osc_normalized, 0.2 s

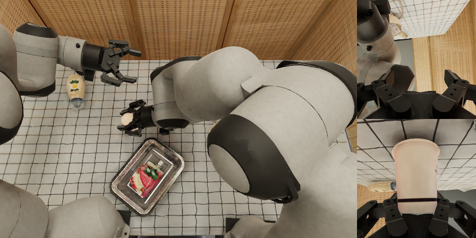R 365 226 75, 0 88 -47, -100 0 0, 48. L 478 160 260, -1 -97 -25, 100 -4 8, 85. Camera 62 5 866, 38 2 -93, 7 -100 1

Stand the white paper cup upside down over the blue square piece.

[-0.001, -0.008, 0.003, 0.000, -0.007, 0.000, -0.21, 0.000, 0.000, 0.000, 0.001, -0.004, 0.000, -1.00]
